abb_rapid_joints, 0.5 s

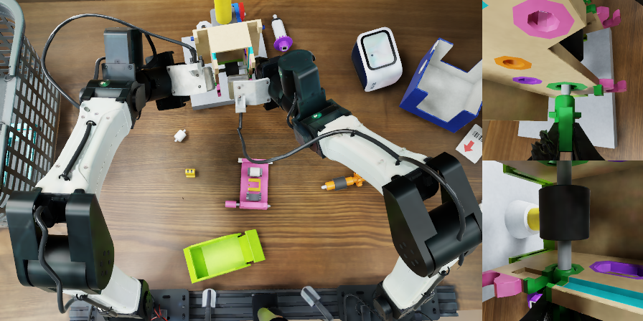R joints 27 109 65 14 -1 -81, 479 -4 150, 77 41 -49, 50 7 86, 14. L joints -4 102 73 -23 33 74, 447 129 168, 49 -58 -64, -85 -16 -50, 7. Camera 44 41 903, 29 0 -96, -2 -100 0
T_ROB_R: MoveAbsJ [27.4,108.5,65.4,14.2,-0.6,-80.6], vmax, fine, tool0;
T_ROB_R: g_MoveTo 13.7;
T_ROB_L: MoveAbsJ [-4.3,101.6,72.7,-22.6,32.7,74.3], vmax, fine, tool0;
T_ROB_L: g_MoveTo 7.3;

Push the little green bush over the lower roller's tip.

T_ROB_R: MoveAbsJ [27.4,108.5,65.4,14.2,-0.8,-80.6], vmax, fine, tool0;
T_ROB_R: g_MoveTo 0.0;
T_ROB_L: MoveAbsJ [-2.8,102.7,73.5,-23.7,37.3,77.7], vmax, fine, tool0;
T_ROB_L: g_MoveTo 0.0;
